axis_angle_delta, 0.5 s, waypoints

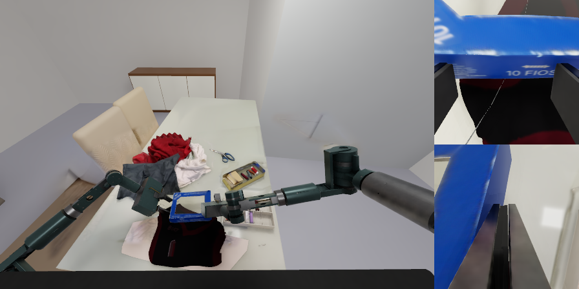R 464 14 79, 57 28 -77, 20 -96 -20, 0. L 451 233 83, -4 -61 -79, -99 -8 12, 59. Base. Camera 104 0 780, 76 -1 -66, 0 -100 0

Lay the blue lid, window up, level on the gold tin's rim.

right position: 1.8 -2.0 0.4; rotation: 0.00 -0.64 0.77 2.4
left position: 1.2 -2.1 0.4; rotation: 0.01 -0.82 0.57 2.6; gripper: 6.0
base: 0.0 0.0 0.0
